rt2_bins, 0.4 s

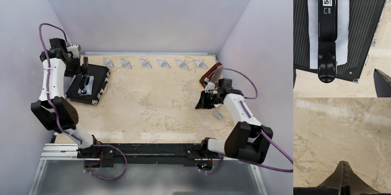R 245 -285 93, 34 39 -85, 10 -92 -38, 0. L 391 402 212, 50 4 -87, 5 -100 -2, 86. Camera -106 21 856, 48 0 -88, 0 -100 0

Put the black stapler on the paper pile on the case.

0 128 128 128 128 128 128 255 117 101 144 127 119 123 0
